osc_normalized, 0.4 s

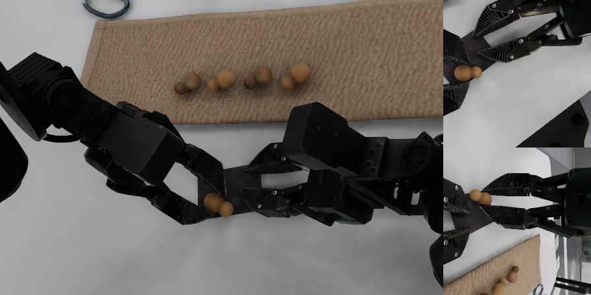R 396 89 10, 13 90 -41, 99 -14 0, 20. L 367 133 20, -13 -27 -95, -89 45 -1, 22. Camera 149 -211 710, 35 41 -84, 14 -91 -39

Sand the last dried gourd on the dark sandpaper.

[0.000, 0.000, 0.000, 0.000, 0.000, 0.000, 0.60, 0.120, 0.036, 0.015, -0.002, 0.007, -0.006, 1.00]
